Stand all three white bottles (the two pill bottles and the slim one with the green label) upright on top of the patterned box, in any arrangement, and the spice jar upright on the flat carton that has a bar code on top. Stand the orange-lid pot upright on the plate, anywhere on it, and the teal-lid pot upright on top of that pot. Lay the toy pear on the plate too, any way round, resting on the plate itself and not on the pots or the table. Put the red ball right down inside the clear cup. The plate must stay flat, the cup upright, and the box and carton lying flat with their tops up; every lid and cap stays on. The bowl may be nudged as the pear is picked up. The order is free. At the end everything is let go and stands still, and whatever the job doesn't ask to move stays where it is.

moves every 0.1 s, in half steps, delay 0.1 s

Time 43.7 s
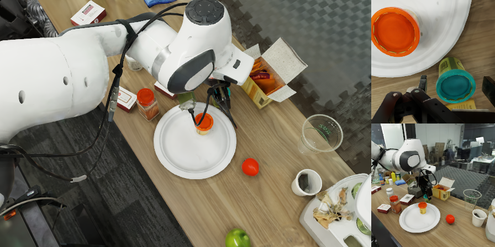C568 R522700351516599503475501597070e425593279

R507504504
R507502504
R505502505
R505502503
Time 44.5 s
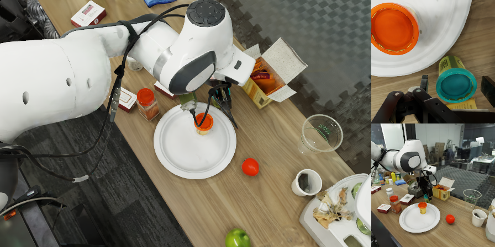C568 R523701352517599504475501597063e426594280

R499500502501500502460
R497500503501500502460
R496500501501500502460
R496500501500500500460
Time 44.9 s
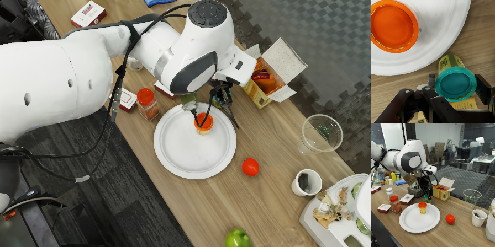C568 R524701352517599504475500597051e426594279

R496500499
R496500499
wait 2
R498480499
R497458497
R494418493
R492382486498502501490
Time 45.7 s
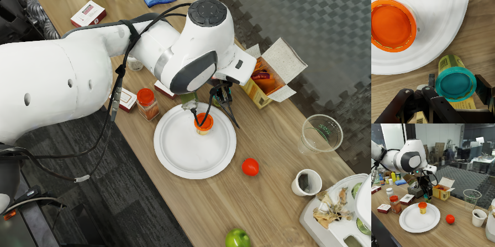C568 R524699353517598505475500597051e426593279

R476366459496504501490
R461368436497506503490
R447404411496508501490
R436440393496508501490
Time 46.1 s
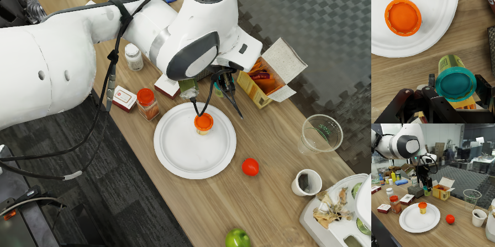C568 R523683351517598506476499597051e422585275

R432466386494506502490
R446480412496506501490
R453498424
R461508436
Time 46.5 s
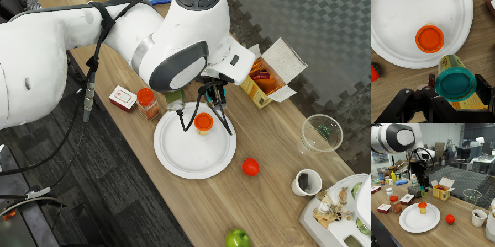C568 R516678340515599504478500598051e416575269

R466516441
R473512448
R482510459
R489506468
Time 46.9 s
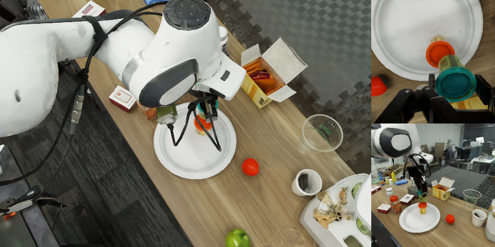C568 R512682334514599504479500598051e415572267

R493504475
R496502478
R498502480
R499504482
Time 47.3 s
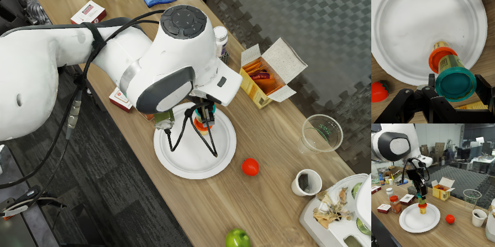C568 R511685333514599504479499598051e414571267

R501504481
R501504483
R504502484
R504500484
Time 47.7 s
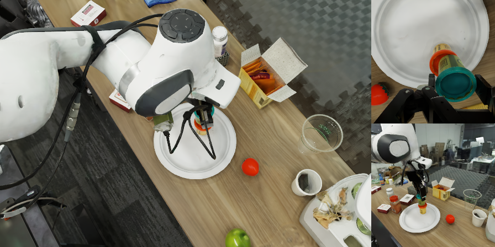C568 R511686332514599504479499598051e414571267

R504500486
R504500484
R504500484
R504500484
R504500484
R504500484
R502500485
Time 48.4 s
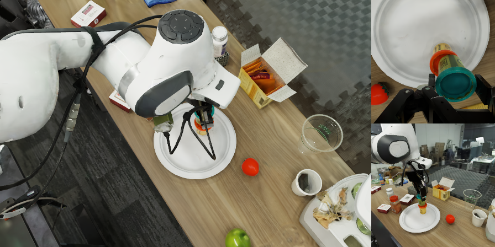C568 R511686332515599504479499598051e414571267

R501498487
R497498488
R496498493
R495498495
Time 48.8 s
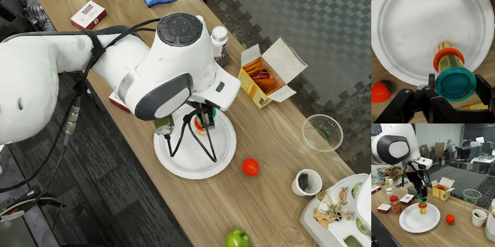C568 R512686331516599503479500598051e414571266

R496498499
hold
hold
hold
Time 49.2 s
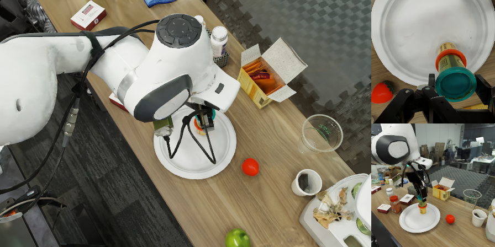C568 R511686330516599503479500598051e414571266

hold
hold
hold
hold
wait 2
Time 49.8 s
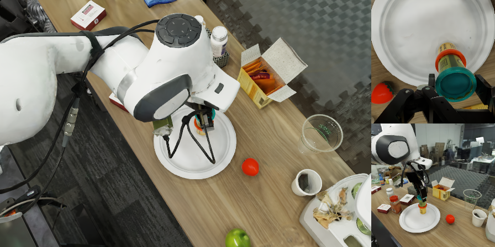C568 R511686330516599503479500598051e414571266

hold
hold
hold
hold
R502500499500502500522
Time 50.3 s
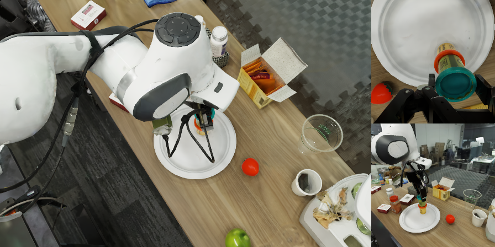C568 R511686331516599503479500598051e414571266

R502500499500502500522
R502500499500500500522
R502500499500500500515
R502500499500500500507
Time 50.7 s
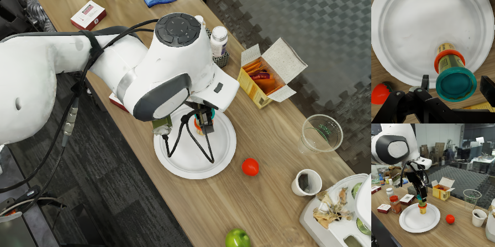C568 R511686331516599503480500598073e414570266

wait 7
R496476501
R492450500
R491426498500510500500
R493412496500520500500
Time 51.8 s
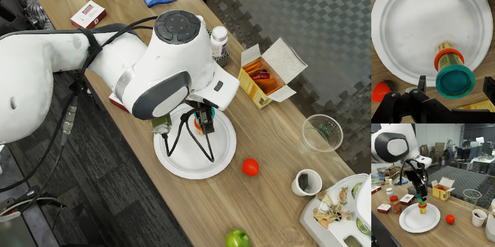C568 R511683331516599503480500598073e413569265

R511438480500534500500
R528470467500544500500
R549510453498550501500
R564536446498550499500
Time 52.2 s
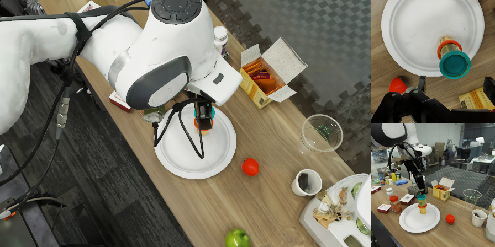C568 R512673326516599501500499600073e410567263

R556538463498538499500
R559546466498538499496
R564548469500544500500
R573552463500548500500
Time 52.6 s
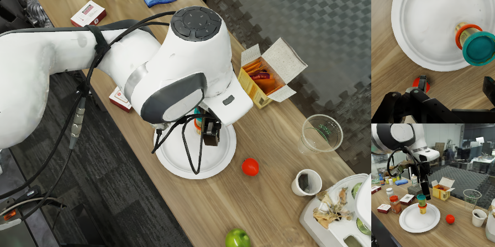C568 R519677319517599496519500598070e413569264

R577556457500548500500
R566550469502538501500
R561548472502534501500
R556542478502530501500
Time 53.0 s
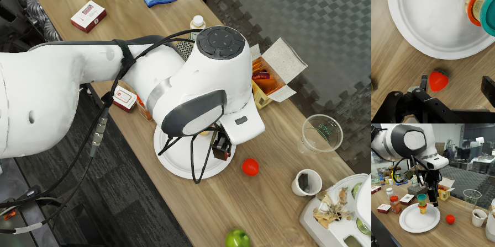C568 R527683311516598492540501592068e417574267

R551538481502528501500
R546536485502524501500
R538532489503518503500
R533530493503514503500
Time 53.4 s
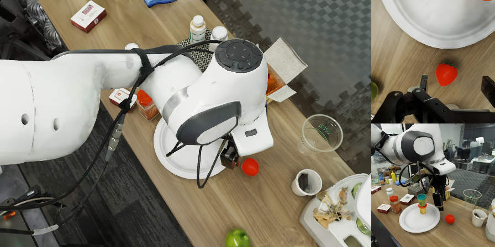C568 R533686307515598489551501586068e421578268

R530528496505512503500
R528526496504512501500
R526524497504510501500
R523522500502508501500
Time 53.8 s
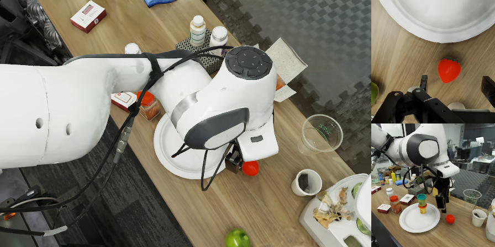C568 R536688304515598489556501583068e424580268

R521522500502508501500
R521522500503508503500
R519522501503506503500
R517520501505506503500
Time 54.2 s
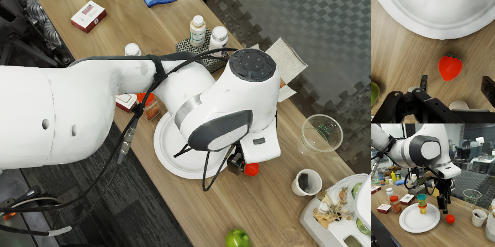C568 R537689304515598488558501581068e424581269

R515518502504504501500
R512518505
R512516505
R512516507
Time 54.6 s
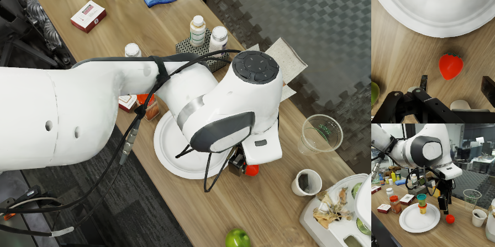C568 R538690303514598488559501581068e425582269

R512516505
R509512504
R505508505
R502502506
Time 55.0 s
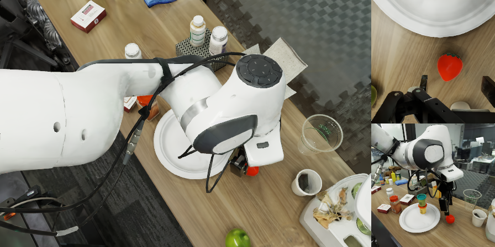C568 R539692303514598489560501580068e426584269

R499498504
R499496502
hold
hold
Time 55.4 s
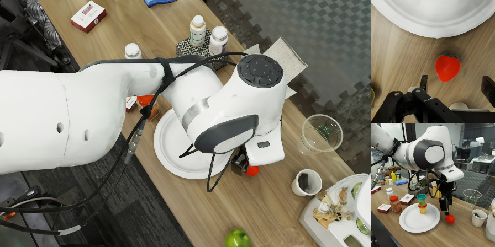C568 R539692304514598489560500580068e427585269

hold
R501520496
R505542495
R506562492
R508574491
R508568491
R509554495
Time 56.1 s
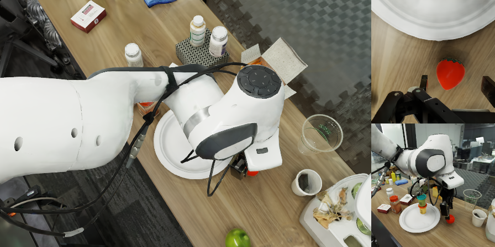C568 R540701303513599489561500579068e429588270

R508536498
R508522500
R509514502
R509510502
